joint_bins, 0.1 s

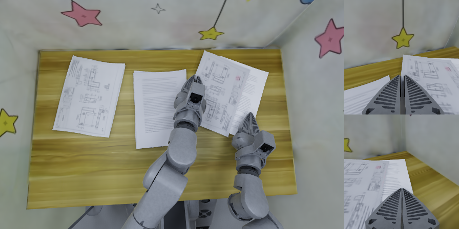R joints -76 3 -4 -112 18 -43 -41, 468 -307 16, 76 -38 -53, -45 -89 -1, 0. L joints 39 -7 30 -69 -19 41 16, 611 -93 52, 79 -27 -54, -32 -95 0, 8. Base. Camera 394 31 637, 14 -5 -99, -4 -100 5

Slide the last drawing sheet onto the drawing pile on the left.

128 128 128 128 128 128 128 0 132 133 125 119 127 131 127 0 128 128 128
